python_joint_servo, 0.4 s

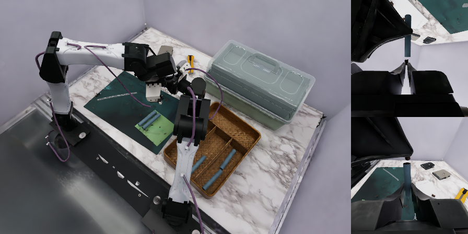R joints 27 136 76 75 -65 12, 399 71 140, -4 99 12, 100 4 2, 17. L joints -47 109 98 -60 -37 100, 387 87 218, 62 24 -75, -56 80 -21, 4. Camera -58 -349 831, 41 32 -85, 62 -79 0
right.servo_j([0.470, 2.367, 1.329, 1.304, -1.140, 0.217])
right.gripper.move(0.017)
left.servo_j([-0.824, 1.910, 1.715, -1.052, -0.648, 1.743])
left.gripper.move(0.004)

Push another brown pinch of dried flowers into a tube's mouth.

right.servo_j([0.470, 2.367, 1.329, 1.304, -1.140, 0.216])
right.gripper.move(0.010)
left.servo_j([-0.830, 1.922, 1.683, -1.031, -0.651, 1.728])
left.gripper.move(0.000)
